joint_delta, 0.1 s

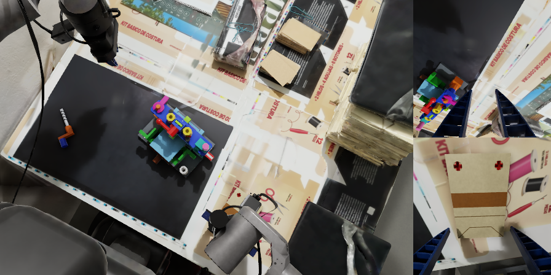R joints -40 -83 55 -142 -67 78 -7, 198 -248 44, 1 -1 -100, -20 -98 1, 102. L joints -95 57 -76 -62 105 90 -56, 477 222 188, -3 -8 -100, 87 49 -7, 38. Camera 229 -168 971, 19 10 -98, 44 -90 0

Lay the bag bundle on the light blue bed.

R510510511510517494495500 L500500500500500500500501
